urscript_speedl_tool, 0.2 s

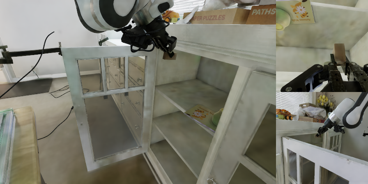R 128 99 548, 57 73 38, -54 -2 84, 16. Camera 377, 1 45 89, 100 -2 0

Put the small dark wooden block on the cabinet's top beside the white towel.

speedl(in_tool([-0.056, -0.060, -0.086, 0.00, -0.03, 0.04]), a=5)
rq_move(255)
